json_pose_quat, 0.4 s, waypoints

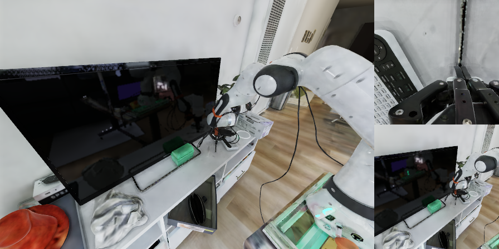R 628 -10 18, 0 0 -100, 65 76 0, 4. Camera 49 577 684, 74 -40 -54, -47 -88 2
{"arm": {"position": [0.628, -0.010, 0.018], "rotation": [0.002, 0.347, 0.938, 0.000], "gripper": 0.004}}

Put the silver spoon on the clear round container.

{"arm": {"position": [0.627, -0.010, 0.077], "rotation": [0.000, 0.346, 0.938, -0.001], "gripper": 0.000}}
